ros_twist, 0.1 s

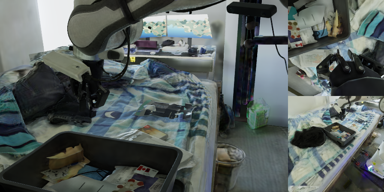R 633 -120 193, 17 -3 -99, 95 -27 17, 38. Camera 206 490 521, 35 -86 -36, -92 -38 0

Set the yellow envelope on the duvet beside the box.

twist: {linear: {x: 0.004, y: 0.119, z: -0.013}, angular: {x: 0.00, y: 0.00, z: -0.11}}
gripper: {position: 0.038}
